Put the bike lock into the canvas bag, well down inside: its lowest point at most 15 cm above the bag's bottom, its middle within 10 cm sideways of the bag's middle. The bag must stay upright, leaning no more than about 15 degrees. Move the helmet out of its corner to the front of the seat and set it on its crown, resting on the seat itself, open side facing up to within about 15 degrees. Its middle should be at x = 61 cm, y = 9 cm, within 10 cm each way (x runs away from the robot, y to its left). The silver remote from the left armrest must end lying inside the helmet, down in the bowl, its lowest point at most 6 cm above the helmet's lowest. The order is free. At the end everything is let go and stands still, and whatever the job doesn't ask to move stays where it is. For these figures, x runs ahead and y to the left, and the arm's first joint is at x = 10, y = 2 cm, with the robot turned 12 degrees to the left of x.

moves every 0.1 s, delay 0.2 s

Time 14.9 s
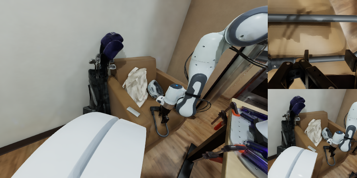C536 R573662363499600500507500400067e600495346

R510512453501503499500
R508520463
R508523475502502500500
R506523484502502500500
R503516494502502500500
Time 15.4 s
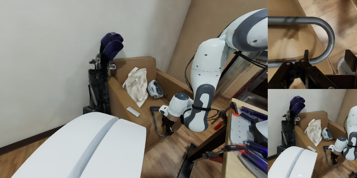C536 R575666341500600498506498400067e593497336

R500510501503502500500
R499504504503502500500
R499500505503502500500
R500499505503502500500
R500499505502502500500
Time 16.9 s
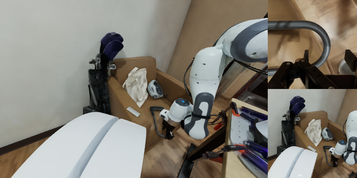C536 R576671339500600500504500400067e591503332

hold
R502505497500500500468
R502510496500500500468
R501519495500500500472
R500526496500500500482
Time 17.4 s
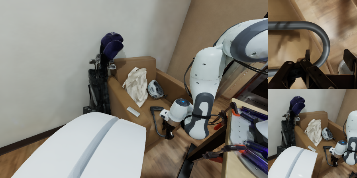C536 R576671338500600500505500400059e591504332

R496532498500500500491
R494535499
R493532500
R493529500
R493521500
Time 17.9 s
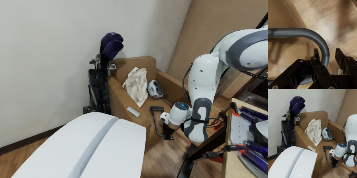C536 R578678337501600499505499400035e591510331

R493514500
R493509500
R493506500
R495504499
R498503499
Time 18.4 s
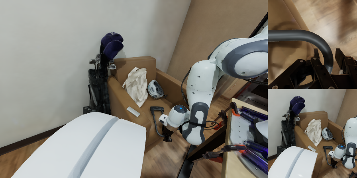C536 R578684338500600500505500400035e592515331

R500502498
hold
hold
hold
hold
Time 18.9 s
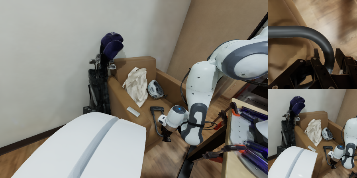C536 R576685337500600500505499400035e592516330

hold
R500499500500501500464
R500499500500501500464
R500499500500501500468
R500499500500500500477
R500499499500500500481
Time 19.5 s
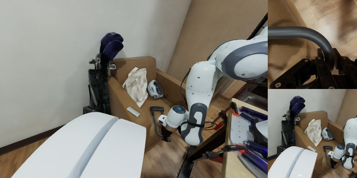C536 R577685337500600500505500400021e592516330

R500499499500500500481
R500499499500500500481
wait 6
R500483500
R500468500
R500447503501500500490
R499429506502499501490
R499414514505499501490
R500404521508499501490
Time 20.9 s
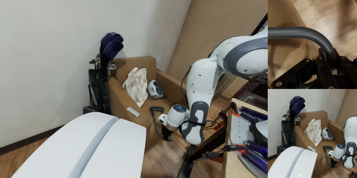C536 R577680337501600499504499400019e591511330

R501401530511499501490
R501400536513500501490
R501404543514500502490
R501408547514500502490
R501414553514500502490
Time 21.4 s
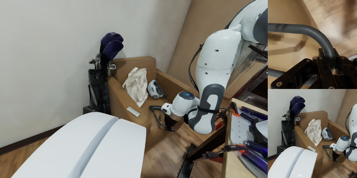C536 R575654344501600508505508400018e589487325

R501418558514500502490
R501425562514500501490
R500431565514499501490
R500441565512499501490
R500449563511499501490
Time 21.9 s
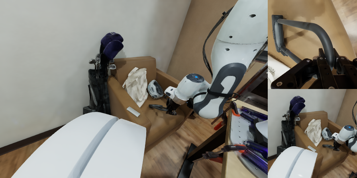C536 R575628363499597525504525403017e592468316

R500458562510499500490
R500463563510499500490
R497467563509498500490
R494469564508497500490
R490457558506493500490
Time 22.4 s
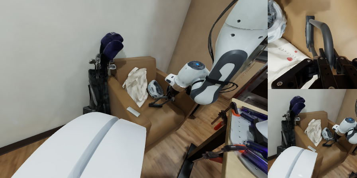C536 R575614384499593537503537407016e595461314

R488444552504489500490
R486426541501485500490
R484409531500483501490
R483396525499482501490
R484389521498481502490
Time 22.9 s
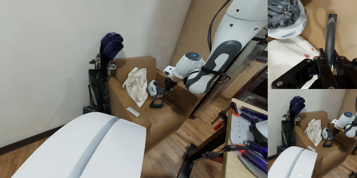C536 R573604399498591542511542410016e599456317

R488389516498480502490
R491390514498480502490
R494392513498480502490
R493393513498479502490
R491393513499479502490
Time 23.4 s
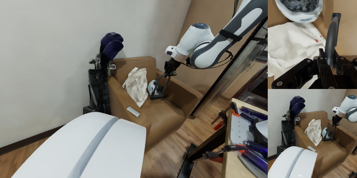C536 R566574405492592538530539413016e619436317

R489392516500479503490
R486391520500479503490
R482391523500479503490
R473397530501479503490
R464403537501479503490
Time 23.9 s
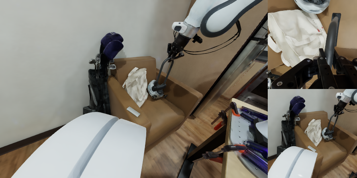C536 R563544406485594530550533420016e640425315

R452420547501480503490
R442434556502481502490
R433455565503483502490
R427473572503484501490
R425485574503486501490
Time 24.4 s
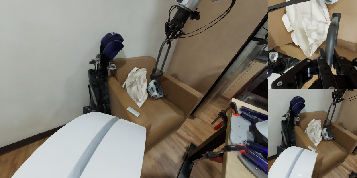C536 R551520413478595521566531432016e641425315

R426491575503487501490
R433490571503489501490
R440486566503490502490
R450481557503491503490
R459478550504492503490
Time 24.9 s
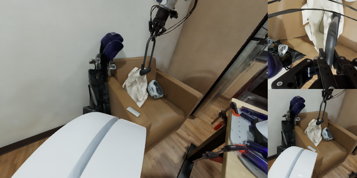C536 R529521429477596517576528442016e621439329

R472475539504494504490
R482474531504496504490
R490473525503497504490
R494473521503498504490
R496472519503498504490
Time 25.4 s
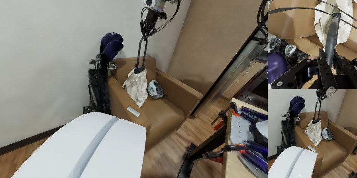C536 R518523438477596516580528446016e612453339

R497473518503498504490
R498475516503498504490
R497480512503499503490
R496487506502499502490
R495494501
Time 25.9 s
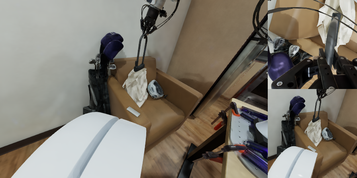C536 R518519443475595516580530448016e612456341

R496500498
R497503498
R500503499
hold
R502498501
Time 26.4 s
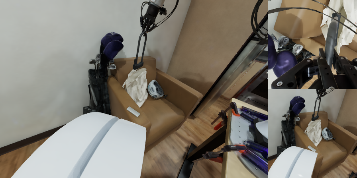C536 R517517443473595517580532449016e613456342

R502497501
R502497501
R502498500
R502498500
R502499500
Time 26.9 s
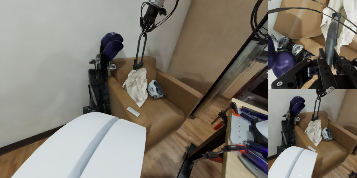C536 R517517443474595517580531449016e612456342

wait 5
R499510496
R497522494
R496535493500500501490
R496544493
R497550494499501501490
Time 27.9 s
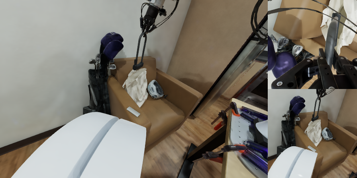C536 R516519443474595518580532449016e612457341

R497553496
R497543498
R496544500499500500490
R495545501
R494537501
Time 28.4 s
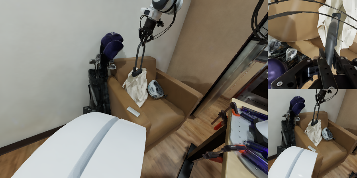C536 R516535442474595517579531448016e611458341

R494542501
R494546502499500501490
R495539502
R494543501
R493546500
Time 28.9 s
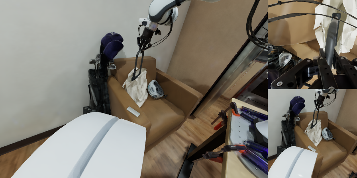C536 R515548442475595517580530447016e608463342

R493540500499500501490
R492543497
R490546494499501500490
R489542494
R488545492
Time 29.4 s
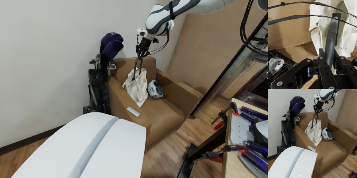C536 R514562440476596516580529447016e606469344

R486547491499502500490
R487542492
R486544490
R485546489
R486539492500502500490
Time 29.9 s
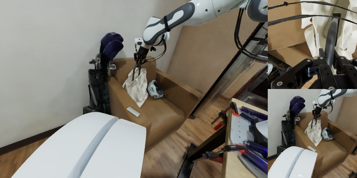C536 R512577436477596515579527446016e603476344

R486542490
R487541489501502500490
R488537491
R490535492
R491532494501501499490
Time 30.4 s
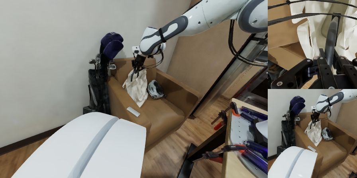C536 R509590431478596515579527445016e600483344

R493526497
R494523500
R496521502
R497520503
R497517503
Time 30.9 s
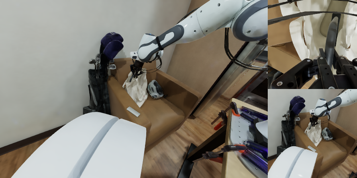C536 R507598428478596515578527444016e598488343

R498517503
R498517503
R498518503
R498519504
R499517504
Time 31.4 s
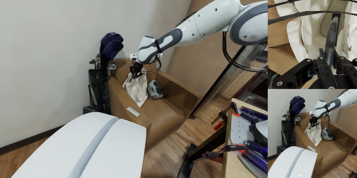C536 R506601428478596516578527444016e598491343

R499515504
R499512504
R500510504
R500509504
R500509504
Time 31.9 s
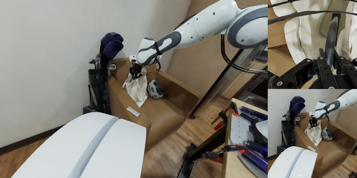C536 R506603428478596516578527444016e598493343

R500509504
R500507503
R500504502
hold
R499498499
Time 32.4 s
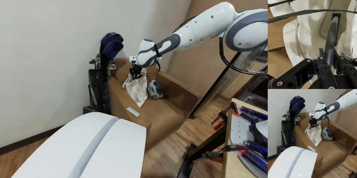C536 R506606429479596517578527444016e598496344

R499497499
R500498498
R501499498
R502500498
R502500499
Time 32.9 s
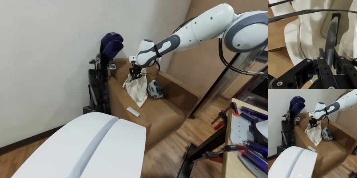C536 R506606429478596517578527444016e598496344

R502500499
R502500499
R502500499
R502500499500500500514
R502500499500500500508
R502500499500500500508
R504503496
R508511494
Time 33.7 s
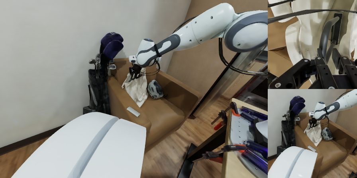C536 R505604430477596518578529444025e598496344

R509516493498500497500
R508514494
R504509496
R501506497
R500504498
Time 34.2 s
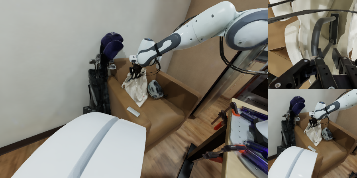C536 R506604429478596517578528444024e598495344

R500504498
R500504498
R500503498
R499503498
R501488497
R502472496
R505453495
R508436494
R518435496497507501500
R527441498495513503500
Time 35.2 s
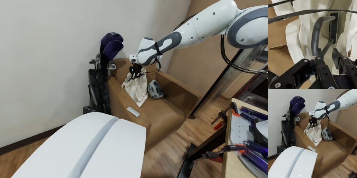C536 R505601428478596517578528445024e599492344

R540463502491523505500
R547483505488530508500
R553498508486536510500
R554504512486540512500
R552505513486543513500
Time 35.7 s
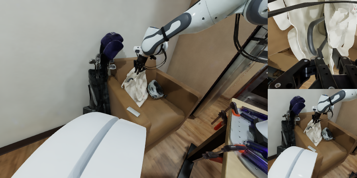C536 R514589429479597513564524427024e602477343

R550503512486544514500
R548500512486544515500
R547499513487544515500
R548498514487545514500
R548499514487545513500
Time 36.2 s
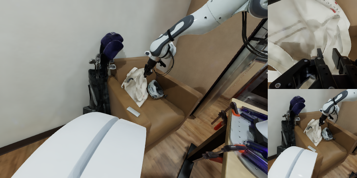C536 R534597433472596507516512402024e608472348

R549499515487545513500
R549499515487545513500
R549500516487545513500
R550500517487545513500
R547502519488543512500
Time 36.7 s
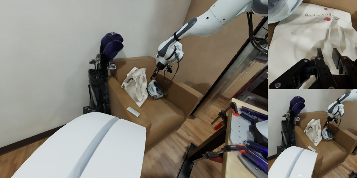C536 R552603437463593506463491408024e616470355

R543505521489542511500
R534513527490539509500
R525522532491536508500
R515532538492533507500
R507539545494530507500
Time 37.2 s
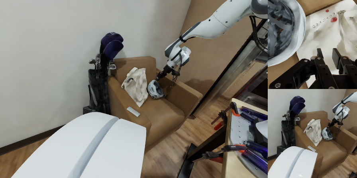C536 R567609442456589509426469440024e624471361

R501541548496527506500
R498541549497524506500
R497534546499520505500
R498527543500517505500
R499515536502513504500
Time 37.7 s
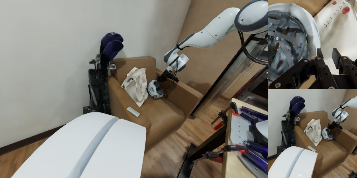C536 R570623450454588512414459469024e625484366

R500506530503509503500
R501498525503506502500
R502495522503505501500
R503494520503505501500
R504494518503504501500
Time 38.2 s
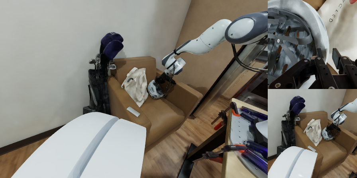C536 R569630455453587514413457477024e625495367

R503496514503503501500
R502498509502502500500
R501500504
R501501501
hold
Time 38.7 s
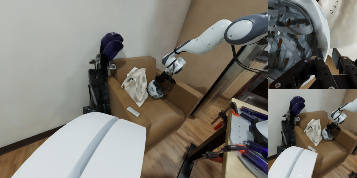C536 R569628459452586518413456480024e625496368

hold
hold
hold
hold
hold
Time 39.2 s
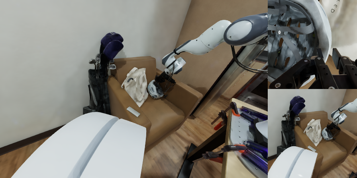C536 R570628460453586519412456480024e625496368

hold
hold
R501500500500500500535
R501500499500500500536
R501500499500500500532
R501500499500500500523
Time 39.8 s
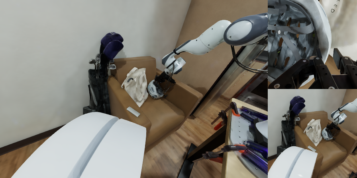C536 R569628460453586519412457480032e625496367

R501500499500500500514
R500500499500500500506
hold
hold
hold
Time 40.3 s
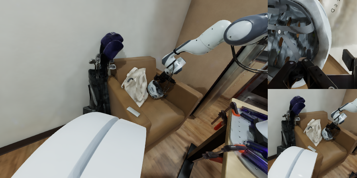C536 R570628460453586519412457480060e624497367

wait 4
R496504500499500501500
R491509501497500501500
R488515503
R485521505
R487518506
R488519507
R489518508
R490516509
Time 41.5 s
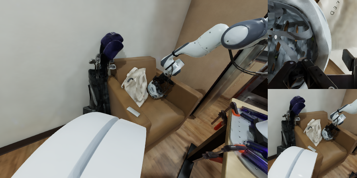C536 R567633459452586518412456481060e624501367

R492513508
R492512507
R492511507
R492511506
R492512506
